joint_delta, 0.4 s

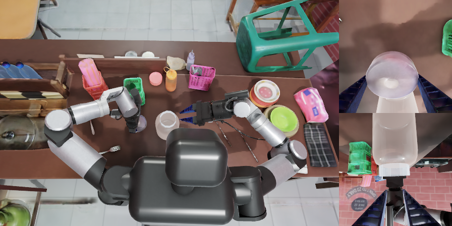R joints -39 -61 29 -113 -116 55 35, 326 -15 226, 0 87 -50, -100 0 1, 33. L joints -86 77 -86 -115 92 68 -53, 331 218 97, 1 -1 -100, 99 -11 1, 89. Camera -18 41 1144, 37 0 -93, 2 -100 1

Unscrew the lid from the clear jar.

R500500500500500500500499 L525486484513473473474483
